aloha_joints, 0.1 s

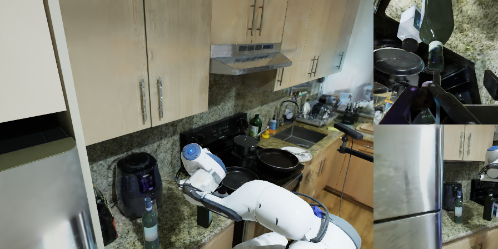R joints -18 -52 18 -151 -18 127 55, 396 -73 368, 39 -49 -78, 78 62 0, 60. Camera -249 560 1019, 70 -61 -38, -65 -76 0
[-0.316, -0.905, 0.317, -2.639, -0.312, 2.221, 0.954, 0.69]

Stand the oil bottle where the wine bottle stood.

[-0.320, -0.908, 0.289, -2.646, -0.338, 2.219, 0.963, 0.68]
